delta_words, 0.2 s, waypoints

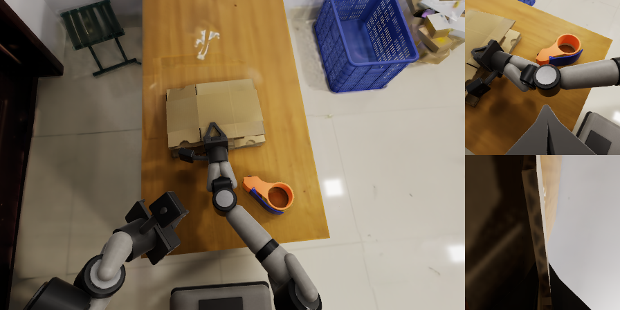R -30 779 346, -15 19 97, -3 -98 19, 3. L -77 563 59, 60 67 44, 58 0 -81, 0. Base. Camera 848, 4 95 31, 100 -4 0

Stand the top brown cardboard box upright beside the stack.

R down 2 tipaway 1 close 3 L right 0 tipaway 0 B500500500
